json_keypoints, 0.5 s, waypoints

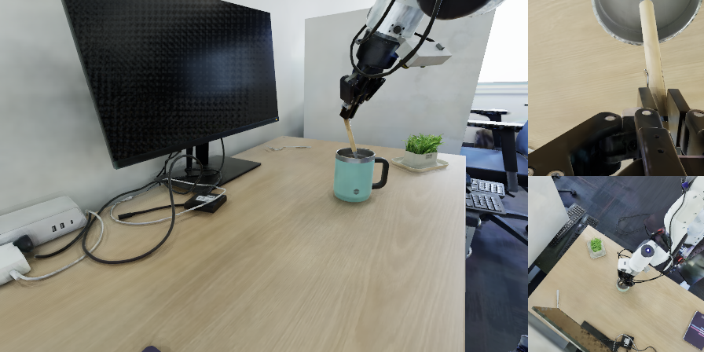R 599 64 206, 42 5 -90, -11 99 0, 14. Camera 186 539 302, 80 -46 -38, -52 -85 -5
{"arm": {"points": [548.6, 58.4, 314.3, 601.2, 47.1, 205.7, 597.7, 81.0, 205.8]}}

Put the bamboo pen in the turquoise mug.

{"arm": {"points": [541.2, 59.1, 253.5, 592.6, 55.2, 144.7, 590.4, 75.1, 144.8]}}
